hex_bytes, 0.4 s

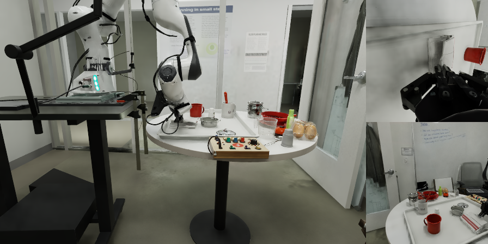R -9 240 1012, 15 71 69, 15 -70 69, 9. Camera 293, 0 24 97, 100 0 0

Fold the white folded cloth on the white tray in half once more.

7FC806806800800800FFF
